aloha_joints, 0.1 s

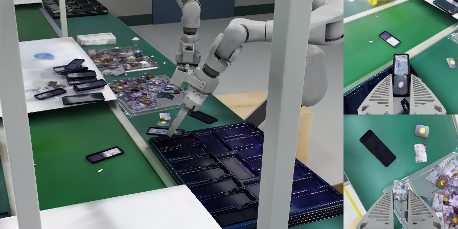R joints 44 -34 -133 -123 119 -55 -25, 354 -140 76, 4 -5 -100, 91 -41 6, 39. L joints 11 74 68 -112 -84 56 6, 561 240 95, 42 -27 -87, -55 -84 -1, 49. Camera 1126 1698 837, -33 -85 -40, -93 36 0
[0.185, 1.291, 1.194, -1.955, -1.471, 0.970, 0.106, 0.41, 0.776, -0.588, -2.317, -2.139, 2.080, -0.958, -0.430, 0.32]

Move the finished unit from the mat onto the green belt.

[0.179, 1.273, 1.188, -1.889, -1.491, 0.971, 0.121, 0.32, 0.742, -0.574, -2.265, -2.131, 2.010, -1.011, -0.377, 0.23]
